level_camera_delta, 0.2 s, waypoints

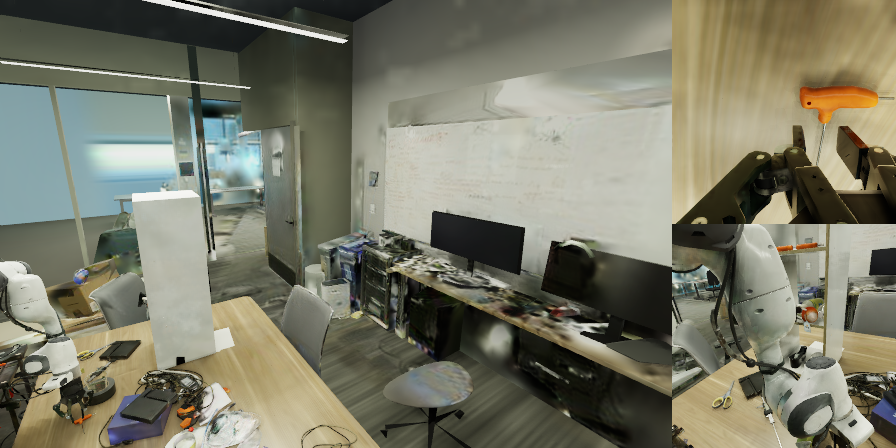R -1097 1113 1097, 18 96 -20, 69 2 72, 27. Camera 1152, 0 24 97, 100 0 0

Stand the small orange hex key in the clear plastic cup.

R509525502502501499499
